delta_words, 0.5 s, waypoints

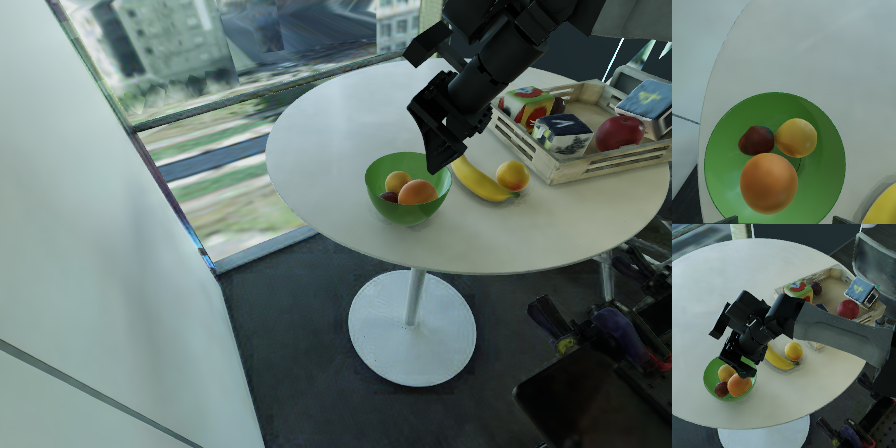R 146 321 447, -48 83 28, 56 4 83, 74. Camera 457, -7 72 69, 100 9 0

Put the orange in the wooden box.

R left 16 up 12 near 4 tipaway 2 cw 1 tipleft 1
